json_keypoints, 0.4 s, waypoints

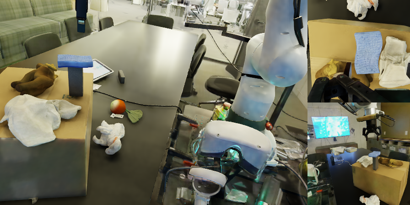R 584 69 515, 2 0 -100, -54 84 -1, 85. Camera 193 678 690, 16 -85 -51, -95 -28 16
{"arm": {"points": [581.0, 69.0, 634.5, 612.0, 24.9, 515.2, 555.7, 113.3, 513.9]}}

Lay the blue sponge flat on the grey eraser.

{"arm": {"points": [570.8, 68.0, 632.5, 598.5, 24.0, 512.4, 542.2, 112.3, 512.7]}}
